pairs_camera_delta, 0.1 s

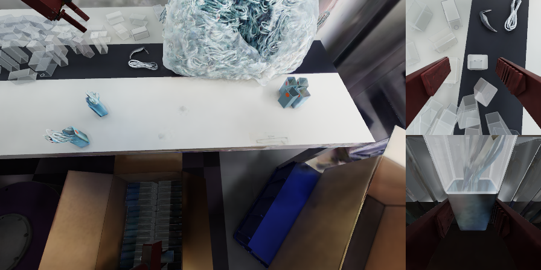R -184 582 768, 25 39 89, -3 -91 41, 41. L -467 -440 630, 49 29 82, 15 90 -41, 64. Camera 1169, 0 -42 -91

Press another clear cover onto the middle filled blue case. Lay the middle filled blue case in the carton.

R: position x=+0 y=+0 z=+0 grip=-41 | L: position x=+1 y=+1 z=-2 rotation rx=-0.1 ry=+0.1 rz=+0.0 grip=-1
